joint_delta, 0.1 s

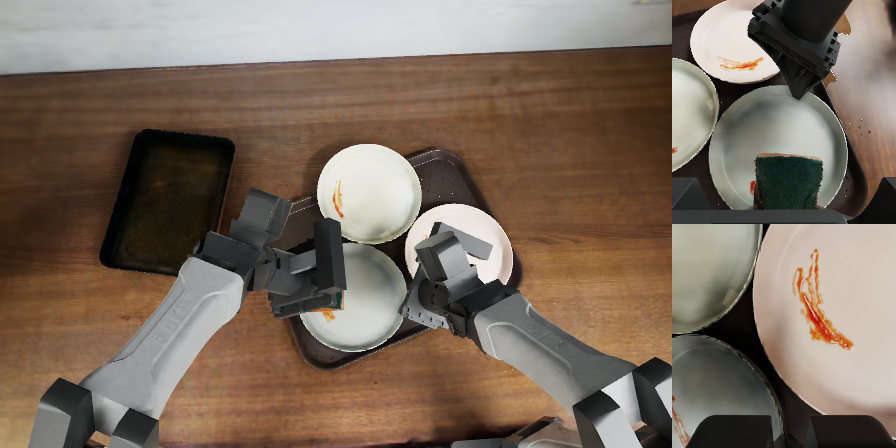R joints 23 85 35 -14 -2 47, 240 -103 21, 38 21 -90, -33 -88 -34, 2. L joints -26 92 59 -38 35 57, 264 48 98, 0 -63 -77, -100 -1 1, 43. Camera 50 33 926, 36 -4 -93, -7 -100 1

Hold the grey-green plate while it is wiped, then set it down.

R498486502483500498498 L500500500500500500457
